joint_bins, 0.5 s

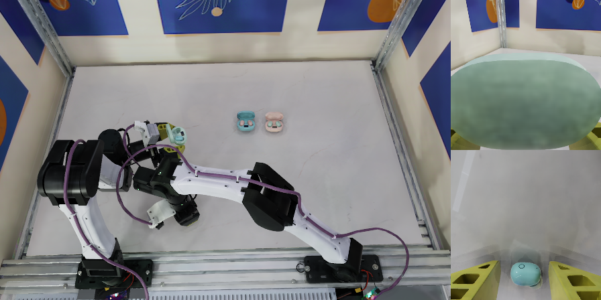R joints 70 141 120 -73 2 -49, 167 121 13, 0 -7 -100, 87 49 -3, 36. L joints -2 109 30 79 69 0, 343 135 138, 33 -95 -1, -95 -33 1, 58. Camera -179 -1 959, 51 0 -86, -2 -100 -2

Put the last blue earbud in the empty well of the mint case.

128 129 129 129 128 128 100 128 128 128 128 128 128 130
